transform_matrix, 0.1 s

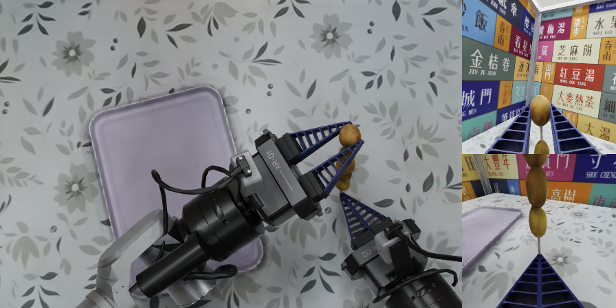R 350 -149 56, 85 49 -19, 50 -86 0, 2. L 386 -127 268, 45 -81 38, -89 -43 14, 26. Camera 134 28 1151, 26 -1 -97, -3 -100 0
right matrix: 0.168 0.502 0.849 0.350 0.097 -0.865 0.492 -0.149 0.981 -0.001 -0.194 0.056; gripper: 0.002
left matrix: -0.049 -0.890 0.453 0.386 0.405 -0.432 -0.806 -0.127 0.913 0.144 0.382 0.268; gripper: 0.026

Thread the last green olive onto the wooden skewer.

right matrix: 0.169 0.502 0.848 0.350 0.097 -0.865 0.492 -0.149 0.981 0.000 -0.195 0.056; gripper: 0.000
left matrix: -0.048 -0.890 0.453 0.385 0.405 -0.432 -0.806 -0.129 0.913 0.145 0.381 0.262; gripper: 0.021
